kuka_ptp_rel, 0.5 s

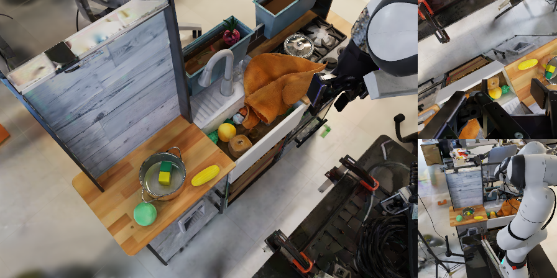R joints 3 -6 -15 -142 16 135 1, 455 -55 364, 3 23 -97, 41 88 22, 60. Camera 345 360 944, 34 -30 -89, -67 -74 0

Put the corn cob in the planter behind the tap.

PTP_REL {A1 2.13, A2 8.80, A3 2.06, A4 2.84, A5 6.49, A6 5.65, A7 11.21}
GRIP(59.8)
